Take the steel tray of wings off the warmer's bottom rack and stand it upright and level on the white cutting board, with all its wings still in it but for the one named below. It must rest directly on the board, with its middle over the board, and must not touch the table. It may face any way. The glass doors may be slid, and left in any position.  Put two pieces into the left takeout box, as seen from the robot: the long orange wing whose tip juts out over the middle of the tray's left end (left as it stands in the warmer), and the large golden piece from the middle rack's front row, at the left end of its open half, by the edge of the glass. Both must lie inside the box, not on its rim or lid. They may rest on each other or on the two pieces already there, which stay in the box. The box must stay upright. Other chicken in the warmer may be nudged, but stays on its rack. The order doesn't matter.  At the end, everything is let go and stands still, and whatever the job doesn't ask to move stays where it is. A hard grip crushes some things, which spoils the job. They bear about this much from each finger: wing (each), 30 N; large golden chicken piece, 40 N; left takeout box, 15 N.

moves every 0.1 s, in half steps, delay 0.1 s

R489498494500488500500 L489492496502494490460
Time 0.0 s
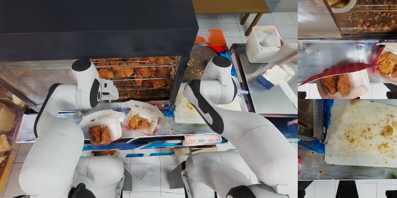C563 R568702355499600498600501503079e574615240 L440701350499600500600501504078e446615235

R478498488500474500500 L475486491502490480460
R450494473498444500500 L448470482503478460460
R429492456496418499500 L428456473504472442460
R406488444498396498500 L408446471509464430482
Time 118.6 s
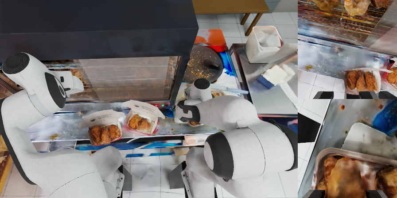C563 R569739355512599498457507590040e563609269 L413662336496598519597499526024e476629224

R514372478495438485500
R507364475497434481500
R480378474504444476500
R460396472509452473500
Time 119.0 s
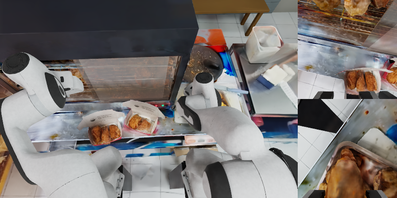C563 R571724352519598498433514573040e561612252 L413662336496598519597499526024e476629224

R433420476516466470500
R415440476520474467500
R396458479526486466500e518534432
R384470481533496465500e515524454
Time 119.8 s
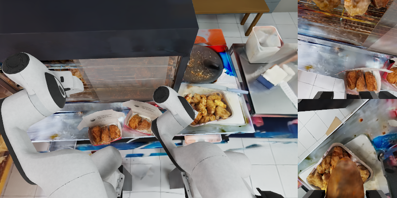C563 R542709345545586524425522562040e560623229 L413662336496598519597499526024e476629224

R350494495519498487500
R352500495511494494500e481458580
R358508497502488500500e489450596
R362512497493484505500
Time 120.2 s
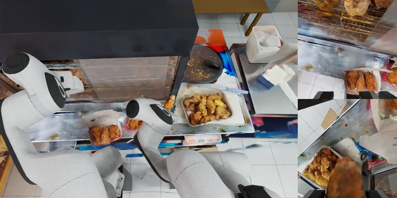C563 R521709341550579534424522561040e556622231 L413662336496598519597499526024e476629224

R363520493484478511500
R365524492477474516500
R366528488469468523500
R364534485464462528500
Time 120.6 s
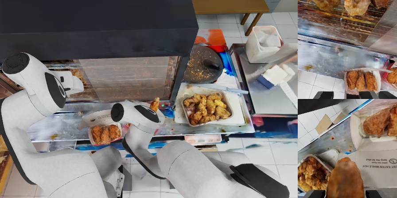C563 R503711338543584534416523550040e555617242 L413662336496598519597499526024e476629224

R365540480455456533500
R369544474449454535500
R371544472444450539500
R373544473442450540500
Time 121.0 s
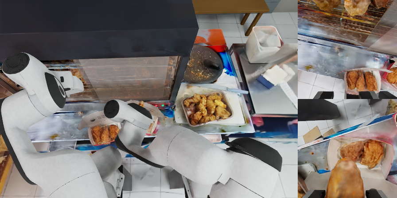C563 R486716334525594524405519525039e556612256 L413662336496598519597499526024e476629224

R373546473440450540500
R373548473440450540500
R371548472440448540500
R370550474438448541500
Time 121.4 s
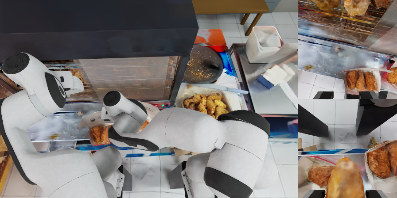C563 R470721329504600501400504495039e555611273 L413662336496598519597499526024e476629224

R374548477440452540500
R378548480442454538500
R397544485454464530500
R415538487463474524500e466558628
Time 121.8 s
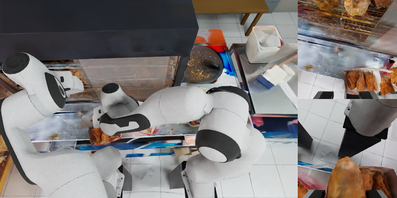C563 R456726324491596474406483472039e552614294 L413662336496598519597499526024e476629224

R441526491475484514500e474544587
R460516495484492507500
R474510499491496503500
R484508501
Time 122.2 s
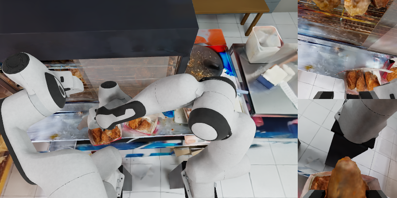C563 R449729323486591461410472466039e550619306 L413662336496598519597499526024e476629224

R487508502
R489508502
R491508503
R493508503
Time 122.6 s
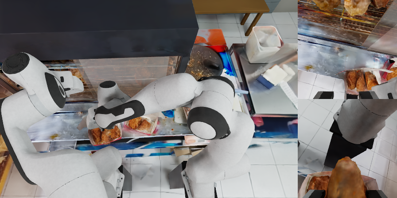C563 R447729323486591460411471466039e549620307 L413662336496598519597499526024e476629224

R495506503
hold
hold
hold
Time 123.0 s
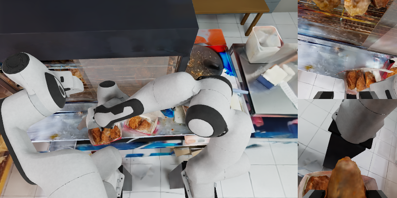C563 R447730323486590459410471467039e548621309 L413662336496598519597499526024e476629224

hold
hold
hold
hold
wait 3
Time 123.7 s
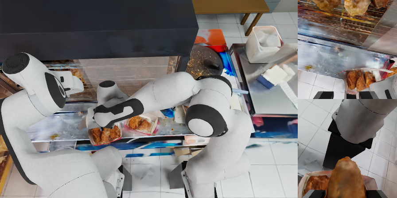C563 R446730323486590459411471466039e548621309 L413662336496598519597499526024e476629224

hold
hold
hold
hold
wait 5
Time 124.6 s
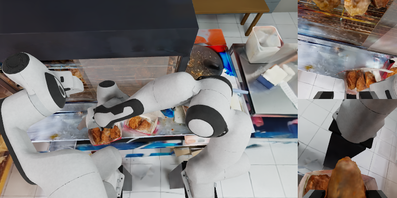C563 R446730323486590460411471466039e548621308 L413662336496598519597499526024e476629224

hold
R496514497505502497500
R492528497507502495500
R482552497514500492500
R472572497518500491500
R464586497518502491500
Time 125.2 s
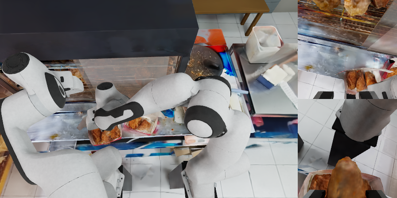C563 R447732323490593464409477464039e546621308 L413662336496598519597499526024e476629223

R458592498518502493500
R457588502513502496500
R458582507511502498500
R464562510
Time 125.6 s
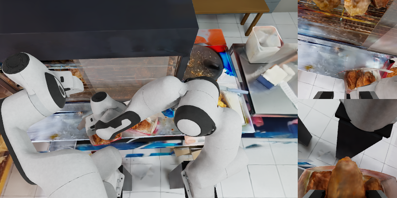C563 R445743322497597474409487462039e540625311 L413662336496598519597499526024e476629223

R467554512
R471548513
R473544513
R474544509
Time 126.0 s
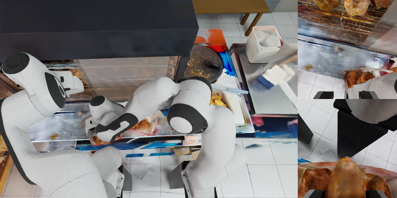C563 R443750322498597476408489462039e536629313 L413662336496598519597499526024e476629223

R476540508
R477538506
R477536506
R477538506
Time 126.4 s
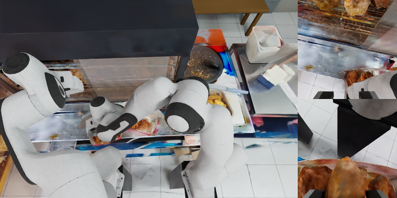C563 R442753323498597476408489462039e534631315 L413662336496598519597499526024e476629223

R477544506
R479544506
R479544506499502506500
R479542506499502506500
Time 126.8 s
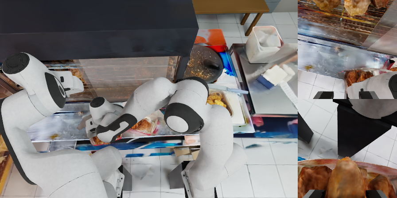C563 R442753323498597477408489462039e534631314 L413662336496598519597499526024e476629223

R479542506497502506500
R478542508497502506500
R480542509497502506500
R480542509497502506500
R480542509497502506500
R480542509497502506500
R482530507497502506500
R487520504497502506500
R491508503497502506500
R494496501497502506500
R489494502497502506500
R485492503497502506500
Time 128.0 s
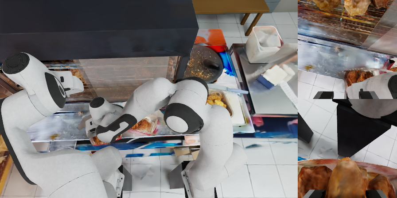C563 R442753323498597477408490462039e534631314 L413662336496598519597499526024e476629224

R481494505497502506500
R477496506497502506500
R479498504497502506500
R482500501
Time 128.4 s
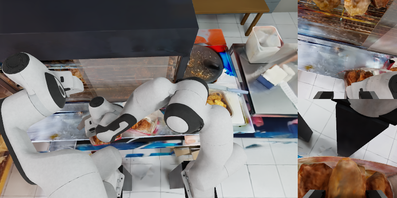C563 R441752323497597478408489462039e534631314 L413662336496598519597499526024e476629224

R484510499
R484516497
R484516497
R484522499
R484528499
R484528499
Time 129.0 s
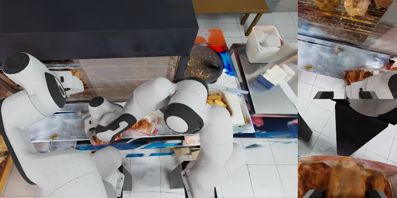C563 R441752323497597478408489462039e534631314 L413662336496598519597499526024e476629224

R484532501
R484536501
R484534501
R484532501
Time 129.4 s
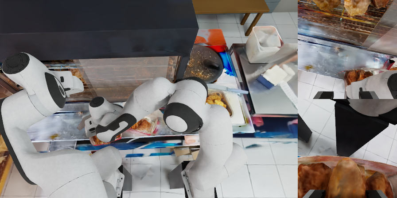C563 R441753323497597477408489463039e533632315 L413662336496598519597499526024e476629224

R484530501
R483530503
R485528503
R485526503
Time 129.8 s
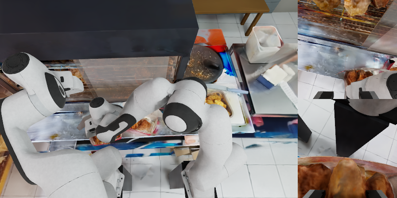C563 R441754323497597477408488463039e533632315 L413662336496598519597499526024e476629224

R485524505
R485524505
R485524505
R493514503500500502500
R500502500500502500500
R500502500500502500523
R500502500500502500523
R500502500500500500513
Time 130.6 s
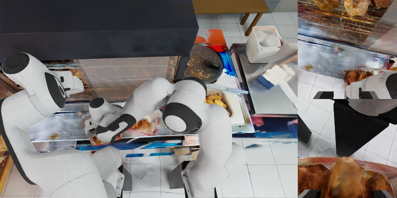C563 R441754323497597477408489463056e533632315 L413662336496598519597499526024e476629224

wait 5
R500490502
R501476504
R503458507
R503440509
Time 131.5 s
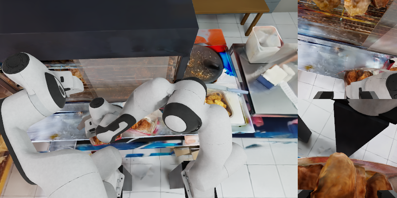C563 R441754323497597477408489463062e533632315 L413662336496598519597499526024e476629224

R515424509
R523414506
R551406501494500499516
R576404496494498499516
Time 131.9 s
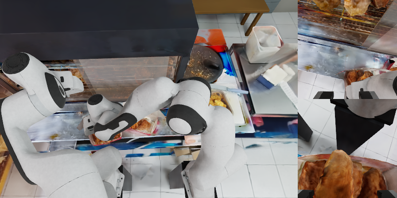C563 R441746325497598478407489464065e536628312 L413662336496598519597499526024e476629224

R601402490492496499509
R616402487494496499500
R614412486
R608422485498496498500
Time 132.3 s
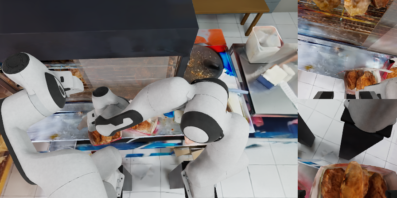C563 R451733325497597475407488465078e545619303 L413662336496598519597499526024e476629224

R588442486
R570458484
R547476486
R533488488
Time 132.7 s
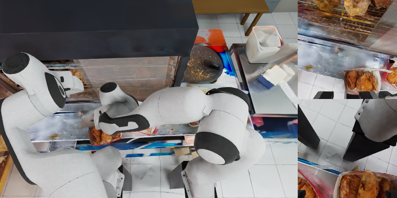C563 R461724324499597475407490464078e552613290 L413662336496598519597499526024e476629224

R522494490
R518498491494498501500
R514498492494498501500
R514498492494496501500
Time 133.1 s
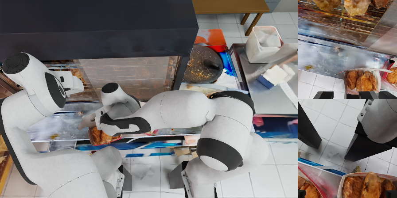C563 R463724324499597476407490464078e553612287 L413662336496598519597499526024e476629224

R511498494
R507498495
R505498497
hold
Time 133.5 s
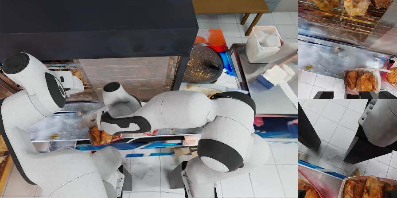C563 R464724323499596474408489463078e553612286 L413662336496598519597499526024e476629224

hold
hold
hold
hold
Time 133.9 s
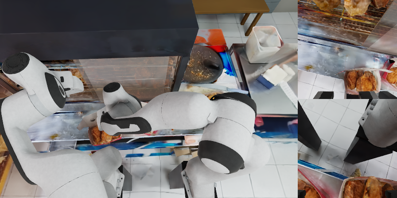C563 R465723323499597474408489463078e553612285 L413662336496598519597499526024e476629224

R489514494495500503495
R480526486493500505495
R467548472486498508494
R452568463482496511494
R450570464480496511495
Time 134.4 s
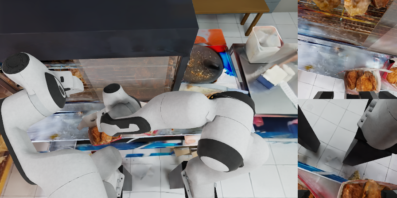C563 R464725321499596471408487462065e552612288 L413662336496598519597499526024e476629224

R442578461477496512494
R436582460477496512494
R435572464479496513494
R433576463479496513494
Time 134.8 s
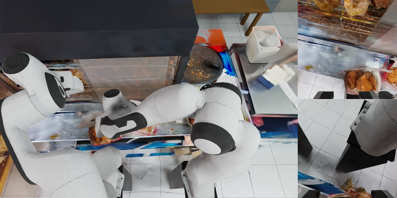C563 R459735315496592462410480462052e549616298 L413662336496598519597499526024e476629224

R431582465477496512494
R442568475484498509494
R448570482486498508494
R455572490491498506494
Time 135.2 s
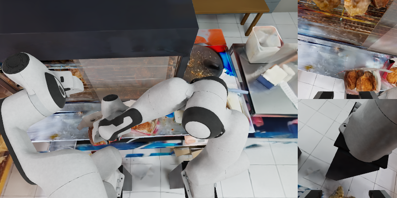C563 R453743309492588453411473463038e545622309 L413662336496598519597499526024e476629224

R462572495495498505494
R468572498497498504494
R471568501500498502494
R475564504502498502494
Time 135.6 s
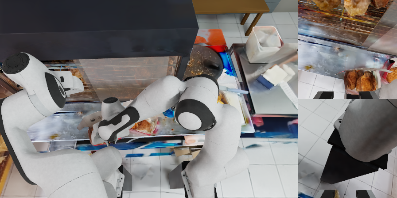C563 R450750307491586449412469464024e541627315 L413662336496598519597499526024e476629224

R477550504504498501494
R479538504504498501495
R480528511504498501495
R479524516504498501494
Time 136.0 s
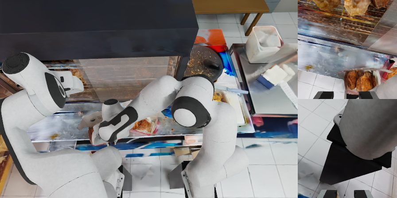C563 R450754307491585449412469464010e539630318 L413662336496598519597499526024e476629224

R478524520504498501505
R480526521
R480526521
R482526521
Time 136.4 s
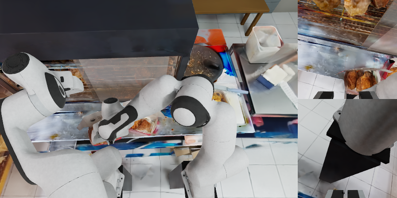C563 R448754310490586449412468465004e539631319 L413662336496598519597499526024e476629224

R482526521
R482524519
R485524514502494498500
R486524508502494498500
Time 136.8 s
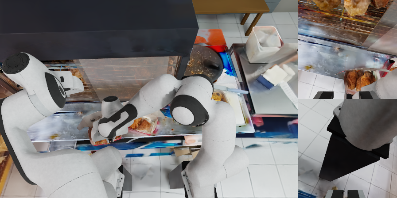C563 R448754312489586450412468465004e539632320 L413662336496598519597499526024e476629224

R489522504502494498500
R489522502
R489522502
R489522502
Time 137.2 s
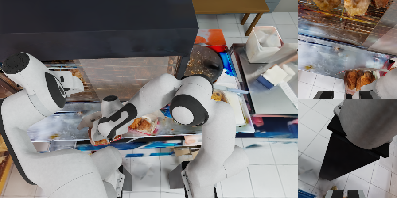C563 R447755313489586450412468464004e539632320 L413662336496598519597499526024e476629224

R489520502
R492514501
R494508501
R496502501
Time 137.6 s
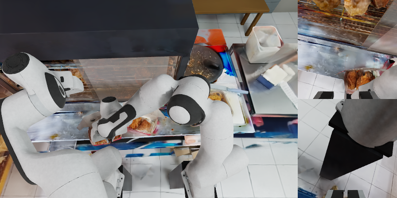C563 R446757313490586450413468462004e537634321 L413662336496598519597499526024e476629224

R500496502
R500494502
R502496500
R502496498
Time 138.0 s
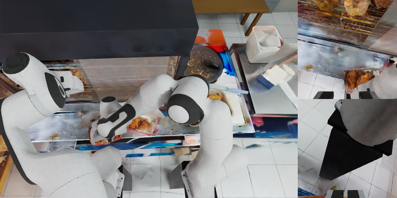C563 R446758313490586450413468462004e537635322 L413662336496598519597499526024e476629224

R504496499
R504496499
R504496499
R504496499
R504496499
R504496499
R504496499
R502498498
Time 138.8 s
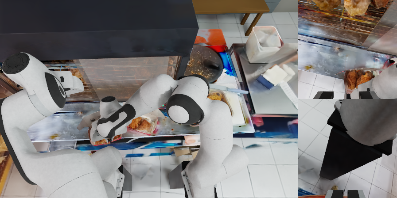C563 R446757313491586450413469463004e537635321 L413662336496598519597499526024e476629224

R503498496
R503500496
hold
hold
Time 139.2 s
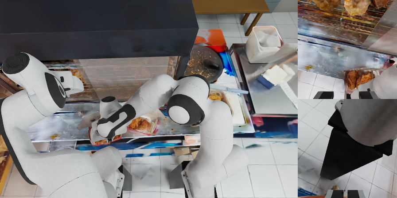C563 R446757313491586450413469462004e537634321 L413662336496598519597499526024e476629224

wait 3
R501492494
R504486487
R509468483
R513452484
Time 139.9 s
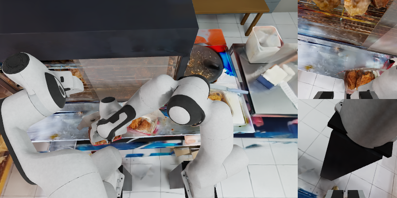C563 R446756312491586450413469462004e537634320 L413662336496598519597499526024e476629224

R521434494
R529420499500504500500
R546414516503506505540
R560414527509508508540
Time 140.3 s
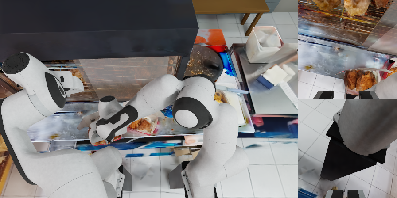C563 R447748310491587451413469462011e541628316 L413662336496598519597499526024e476629224

R582416541516510513540
R597418550519510516538
R606420556525510519526
R609422559527508517508
